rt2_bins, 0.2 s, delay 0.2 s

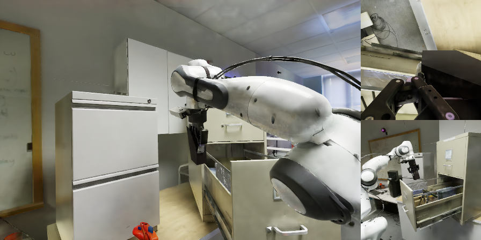R 591 33 446, 14 -12 -98, 94 -31 17, 53. Camera 43 514 555, 81 -58 2, -58 -81 -3

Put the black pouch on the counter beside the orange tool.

0 132 142 120 128 128 131 217
